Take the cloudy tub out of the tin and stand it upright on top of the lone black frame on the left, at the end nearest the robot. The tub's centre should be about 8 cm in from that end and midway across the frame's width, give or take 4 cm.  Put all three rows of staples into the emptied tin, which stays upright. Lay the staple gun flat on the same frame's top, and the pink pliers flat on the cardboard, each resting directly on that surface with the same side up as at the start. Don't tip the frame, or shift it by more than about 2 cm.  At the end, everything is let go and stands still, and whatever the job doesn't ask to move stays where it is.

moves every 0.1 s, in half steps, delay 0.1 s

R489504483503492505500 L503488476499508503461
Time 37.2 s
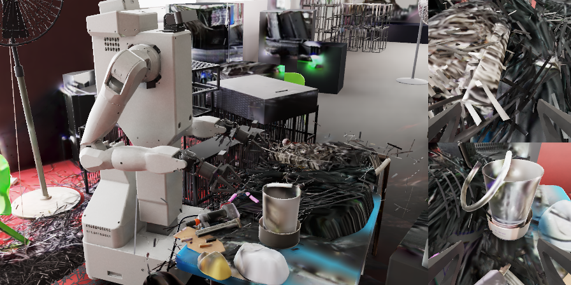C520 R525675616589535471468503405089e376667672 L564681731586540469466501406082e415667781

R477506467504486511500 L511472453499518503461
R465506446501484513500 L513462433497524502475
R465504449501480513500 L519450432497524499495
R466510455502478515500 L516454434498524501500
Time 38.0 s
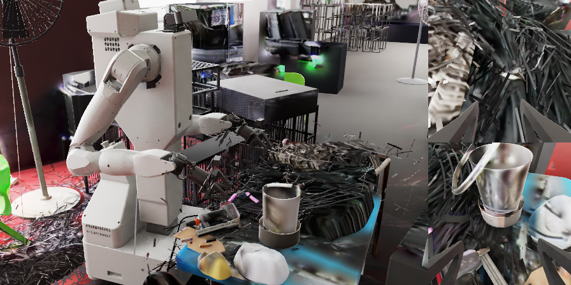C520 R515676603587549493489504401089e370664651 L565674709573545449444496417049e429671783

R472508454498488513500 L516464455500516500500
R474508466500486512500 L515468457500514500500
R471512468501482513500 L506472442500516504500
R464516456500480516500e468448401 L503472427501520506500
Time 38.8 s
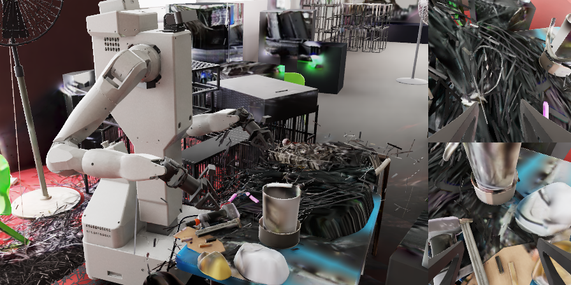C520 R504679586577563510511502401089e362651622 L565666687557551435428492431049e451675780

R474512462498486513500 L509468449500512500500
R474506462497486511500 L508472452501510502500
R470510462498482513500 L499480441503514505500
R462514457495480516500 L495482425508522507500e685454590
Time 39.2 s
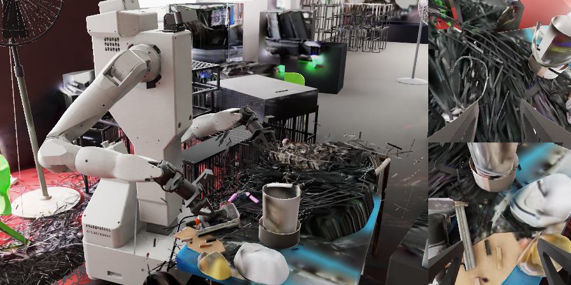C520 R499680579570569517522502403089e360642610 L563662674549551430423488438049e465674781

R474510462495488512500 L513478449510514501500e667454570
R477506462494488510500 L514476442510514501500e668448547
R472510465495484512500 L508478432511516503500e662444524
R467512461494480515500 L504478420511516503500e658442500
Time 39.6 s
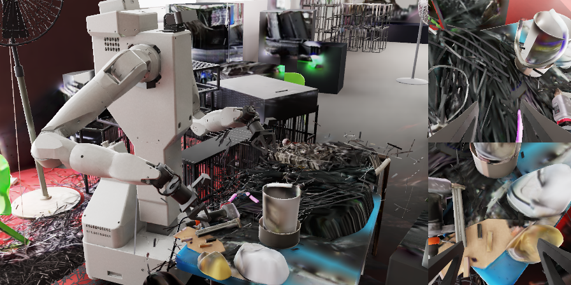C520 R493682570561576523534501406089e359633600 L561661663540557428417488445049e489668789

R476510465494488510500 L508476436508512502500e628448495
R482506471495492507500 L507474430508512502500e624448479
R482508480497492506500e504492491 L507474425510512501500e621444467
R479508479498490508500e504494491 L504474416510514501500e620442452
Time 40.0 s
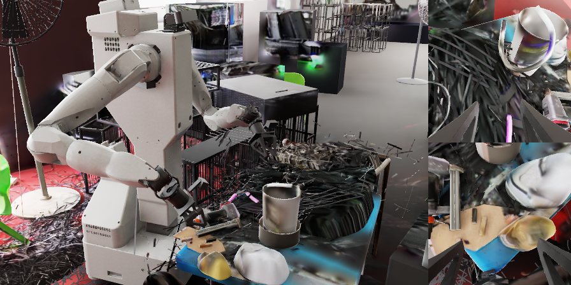C520 R489682565556579524540500408089e360628595 L560660653534562429414488450049e504662787

R488506482497494504500 L503474432507512501500e598448462
R497502490 L501476428509510500500e589450451
L500476422509510500500e585448439
L496474415510510501500e582448429
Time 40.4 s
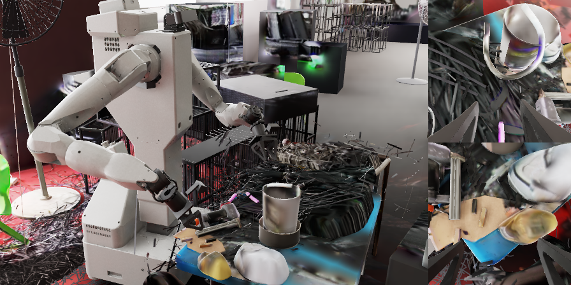C520 R487684563553581525542501409089e360628594 L558660641527567431411490455049e519654780

Re502512508 L496472436504508500500e565454448
Re503514510 L497474437506506499500
L497480433509506500500
L484490422510508501500e555450426
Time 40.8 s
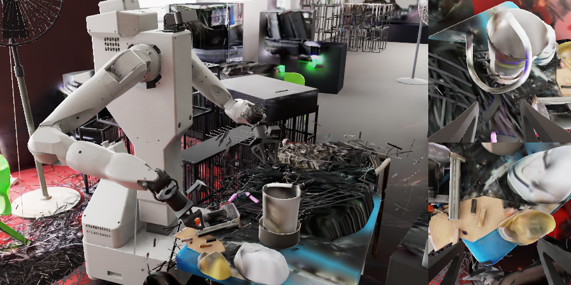C520 R488683562554581525542500409089e361629594 L557659629524572435410492457049e530647769

L480484440505510502500e551448451
L498474444505506497500
L502478437509504495500
Re504516511 L485492424512506498500e536446416
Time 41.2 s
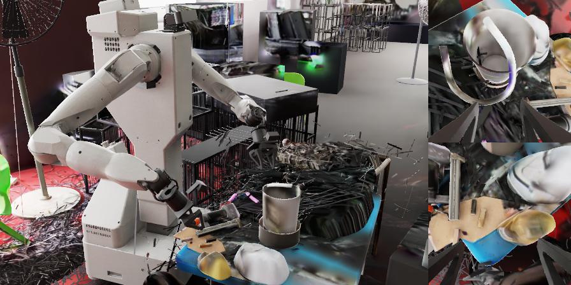C520 R488683563554581525542500409089e361629595 L554659618521577440408494460049e537640757

Re504516511 L473488439507508501500e536444441
L490478444505506497500
L502480446506502494500
L494492448507502496500e520452441
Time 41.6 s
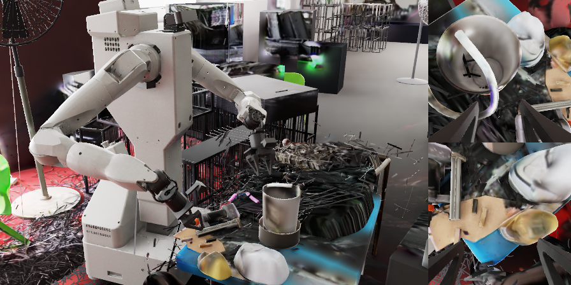C520 R487684563553581525542500409089e361631596 L550661606519582445407497464049e541631744

L476492452505506502500e525446450
L487486464504506500500
L505472468
L503484476501502497500e522450474
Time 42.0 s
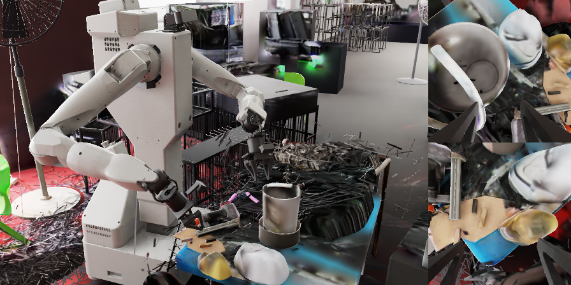C520 R487684563553581525542500409089e361631597 L546660600516583447406498467049e544624736

Re504512507 L498494480503502498500e526442477
Re505512509 L501490481
L506470474498500497500
L498480476e517448477
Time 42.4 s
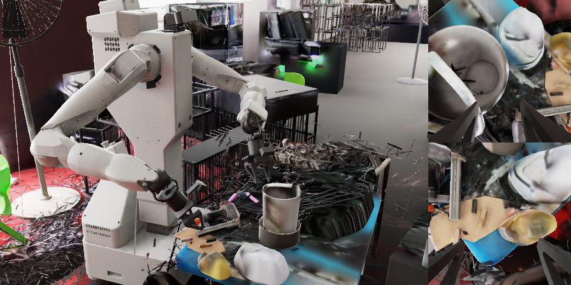C520 R488683563553581525542500409089e361632597 L546661598517585449405500468049e546618733

L494490481502502499500e521438477
L500488488
L510472485
L506480490
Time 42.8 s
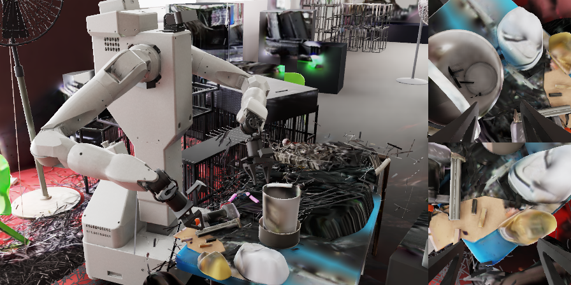C520 R488683563553581525542500409089e361632597 L545661596517585451405501468049e548612730

L502490495
L498494497
L498494497
L499494498
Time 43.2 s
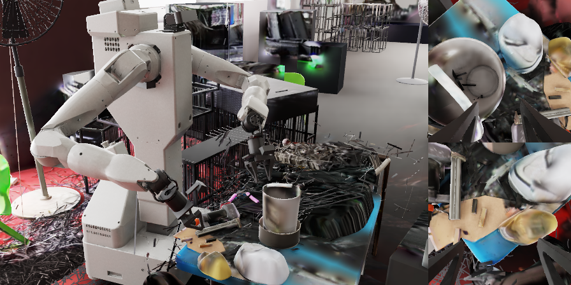C520 R487684563553581525542500409089e361632597 L545660596517585451405500468049e549611729

L501494497
L502496499
hold
L503518480
L508536461
L508552452e486488450
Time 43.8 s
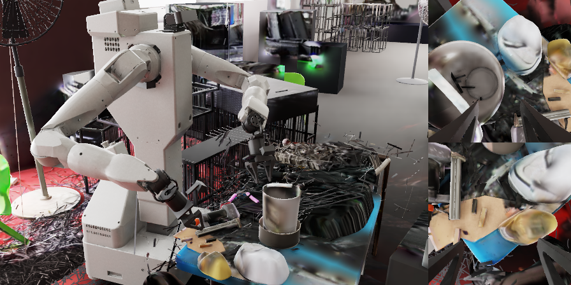C520 R487684563553581525542500409089e361632597 L547662592518585450405501468049e547611727

L502558453e482490451
L505550463
L513532465
L507524480
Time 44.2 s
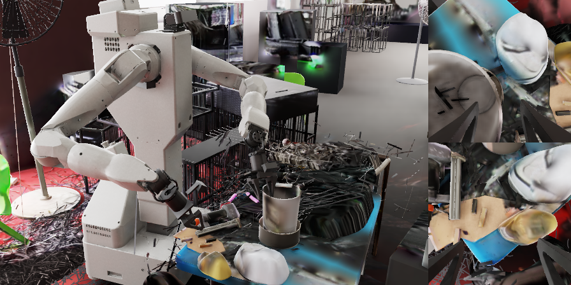C520 R487684563553581525542500409089e361632597 L548673584517585450405500468049e544611719

L502518492
L499508498500500500460
L497504499500500500460
L500502500500500500465
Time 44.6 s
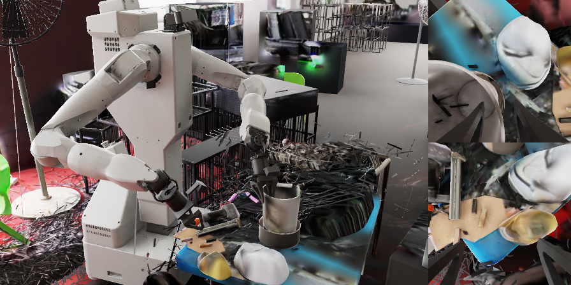C520 R487684563553581525542500409089e361632597 L548674583517585450405501468010e543611717

L498502501500500500486
L498502501501500502494
L498502501500500500494
L498502501500500500494
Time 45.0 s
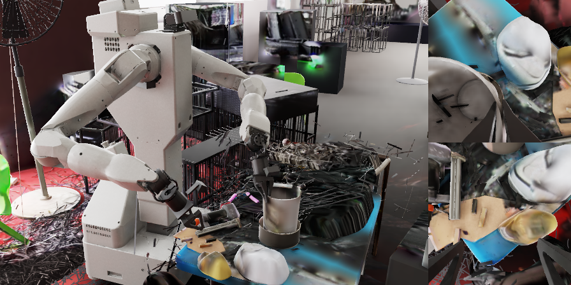C520 R487684563553581525542500409089e361632597 L548675583517585450405500468006e543611717

L498478501
L500454500
L503426501
L508404498
L513410499
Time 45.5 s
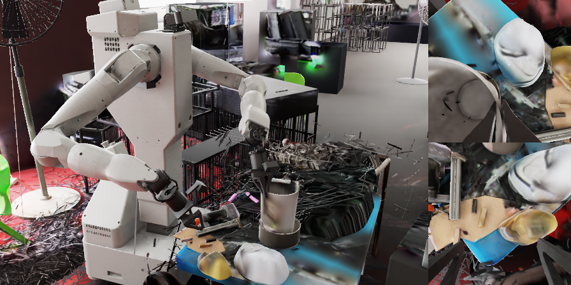C520 R487684563553581525542500409089e361632597 L547665583516585450405499468006e544608717

L512432500
L506466503e514462501
L505490504e510472501
L506496503
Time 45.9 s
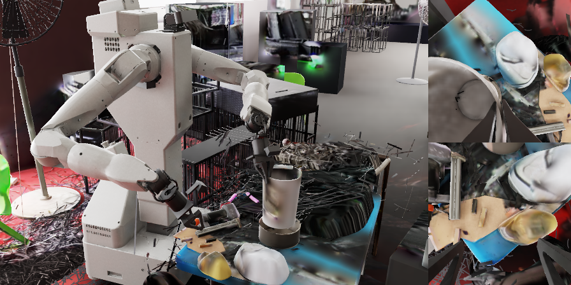C520 R487684563553581525542500409089e361632597 L548657583516586451405500468006e547603718

L510488497
L506494499
L504494500
L504494500
L504496500
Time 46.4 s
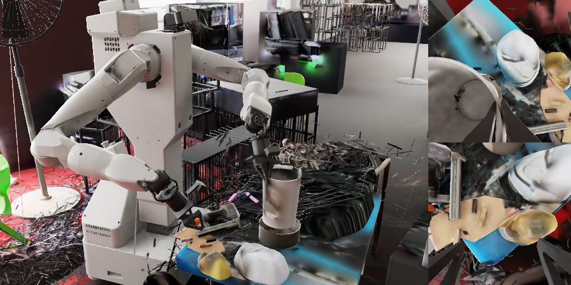C520 R487684563553581525542500409089e361632597 L548656583517585451405500468006e547602718

L503498501
hold
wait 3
L497498524
L494498551
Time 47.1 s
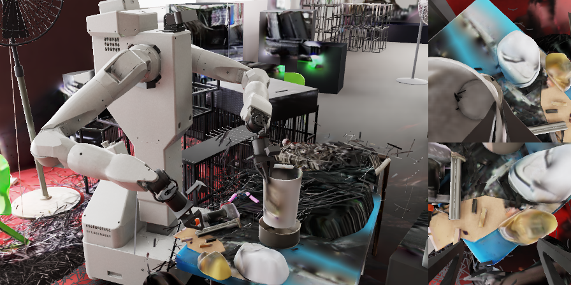C520 R487684563553581525542500409089e361632597 L548656584517585450405500468006e548601721

L495500574
L502504581e533486571
L498504579e531480568
L495502578502498499494
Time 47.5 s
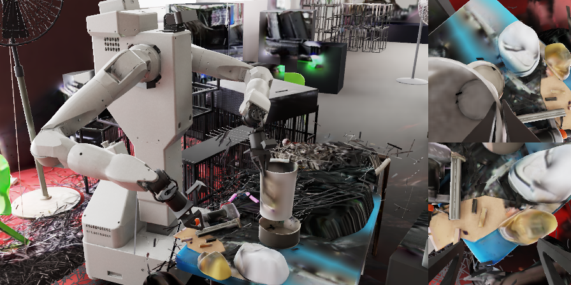C520 R487684563553581525542500409089e361632597 L546656599516585450405500468006e553601732

L497494573
L494496576
L497500552
L498502554501496502494e512484546
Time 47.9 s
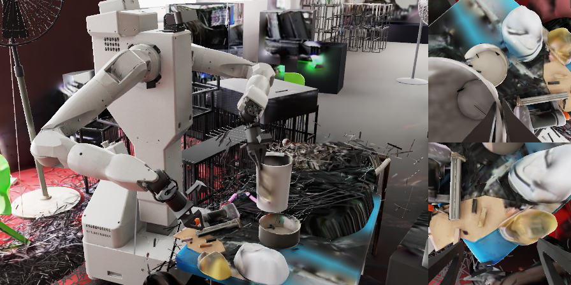C520 R487684563553581525542500409089e361632597 L544654612517585450405500468006e557599744

L491502562e513484552
L491498578
L503502555
L501504555
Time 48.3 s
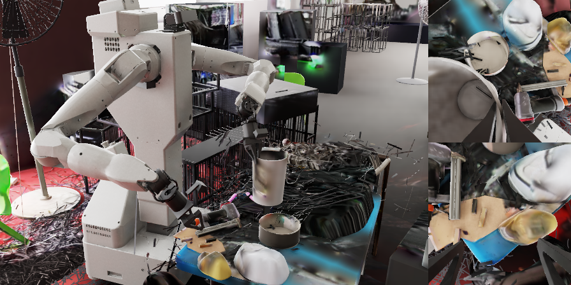C520 R487684563553581525542500409089e361632597 L542654623517585450406499467006e559597755

L494502563
L486502578503498501494
L499504556
L498506554
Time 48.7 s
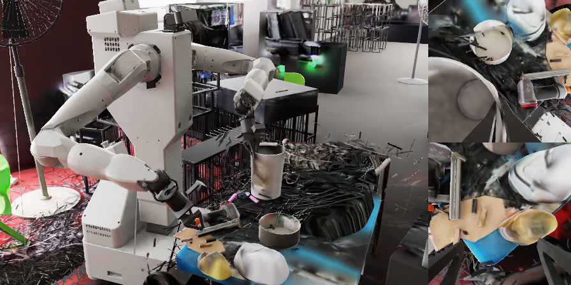C520 R487684563553581525542500409089e361632597 L541653635518585451406500465006e559596766

L490502560
L490500577
L501502555
L502504556
